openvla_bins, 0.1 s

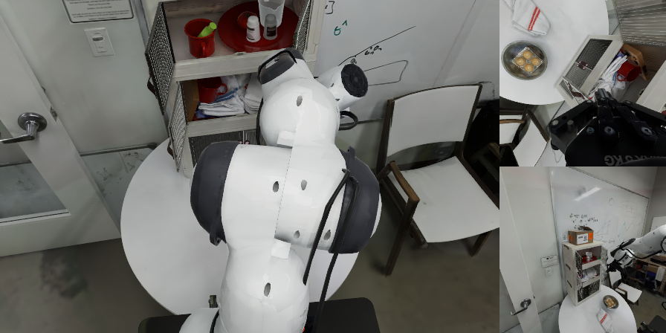R 91 -133 1119, -32 12 94, -66 -74 -13, 0. Camera 1389, 0 -56 -83

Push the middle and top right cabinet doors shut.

136 125 134 125 130 136 1
